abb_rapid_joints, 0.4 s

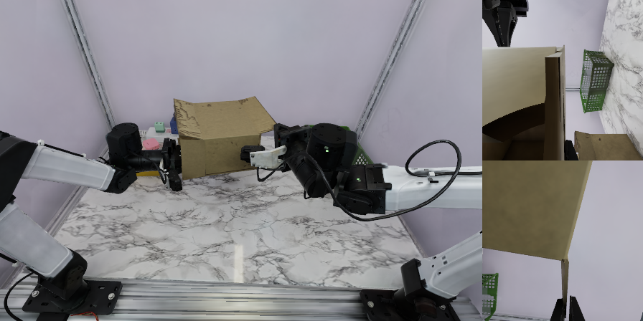R joints 71 81 58 20 55 -98, 258 -68 351, 96 28 -1, -4 17 98, 5. L joints -21 86 34 49 60 90, 278 131 233, 15 -99 -2, -4 1 -100, 2. Camera -207 31 640, 77 -2 -64, 1 -100 5
T_ROB_R: MoveAbsJ [71.4,80.7,58.3,20.5,54.7,-98.2], vmax, fine, tool0;
T_ROB_R: g_MoveTo 5.0;
T_ROB_L: MoveAbsJ [-21.5,85.6,33.7,49.1,59.7,89.8], vmax, fine, tool0;
T_ROB_L: g_MoveTo 2.0;

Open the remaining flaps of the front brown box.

T_ROB_R: MoveAbsJ [71.5,80.7,57.9,21.3,54.5,-98.4], vmax, fine, tool0;
T_ROB_R: g_MoveTo 23.6;
T_ROB_L: MoveAbsJ [-21.5,85.6,33.6,50.2,59.3,89.6], vmax, fine, tool0;
T_ROB_L: g_MoveTo 0.0;
